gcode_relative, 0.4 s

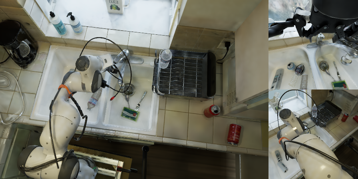R 618 -55 180, 39 -14 -91, -26 -96 3, 88. Camera 175 -305 1289, 29 6 -96, 21 -98 0

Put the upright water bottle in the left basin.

G91 G1 X16.5 Y-51.8 Z21.0 A1.6 B-4.9 C-1.1 S87.2
